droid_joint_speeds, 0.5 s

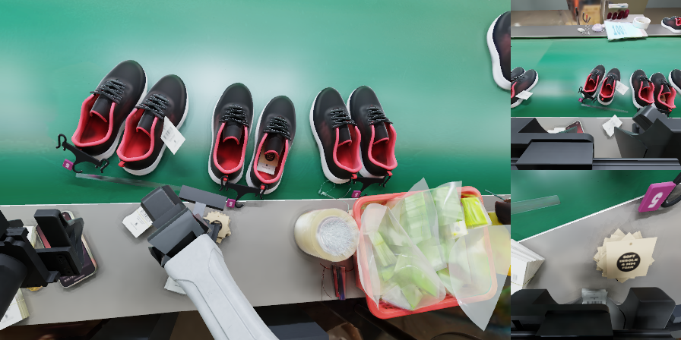R joints 37 123 90 -62 -6 54, 249 48 20, -13 3 -99, -28 -96 1, 47. L joints 0 72 73 -42 -1 1, 338 214 240, 76 2 -65, 1 -100 -2, 74. Camera 339 -8 661, 18 -16 -97, -3 -99 16

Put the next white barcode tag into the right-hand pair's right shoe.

[0.00, -0.18, 0.00, -0.01, 0.01, 0.00, 0.47, 0.00, 0.00, 0.00, 0.00, 0.00, 0.00, 0.00]
